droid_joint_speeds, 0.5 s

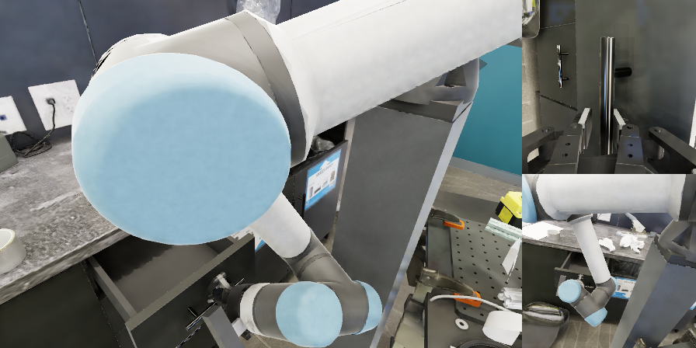R joints -115 16 106 -238 -132 -35, 186 318 -112, 74 0 -67, 67 0 74, 20. Camera -123 526 422, 57 -63 -52, -74 -67 0

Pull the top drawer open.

[0.07, 0.00, 0.01, 0.05, -0.03, 0.08, 0.77]
